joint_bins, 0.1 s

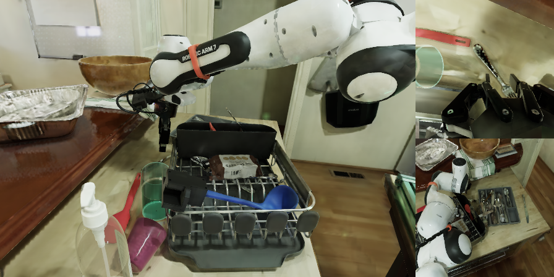R joints 17 71 -35 -51 41 119 129, 821 20 66, 13 7 -99, 59 -81 2, 42. Camera 396 604 454, 36 -82 -45, -91 -42 4

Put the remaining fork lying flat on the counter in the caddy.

128 128 129 128 127 128 128 127
